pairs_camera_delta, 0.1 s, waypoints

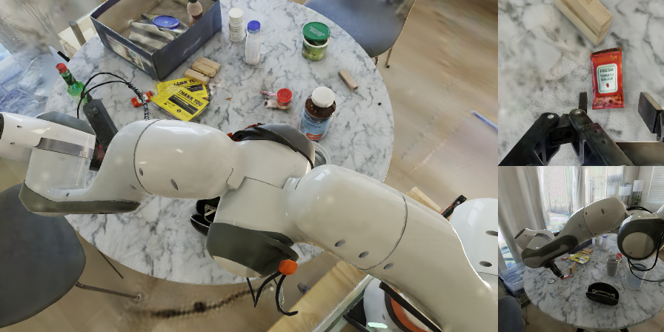R -307 -3 905, 40 16 90, 54 76 -37, 55. Camera 844, 0 -45 -89

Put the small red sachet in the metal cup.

position x=+3 y=-2 z=-2 rotation rx=-0.7 ry=+0.3 rz=+0.1 grip=-1
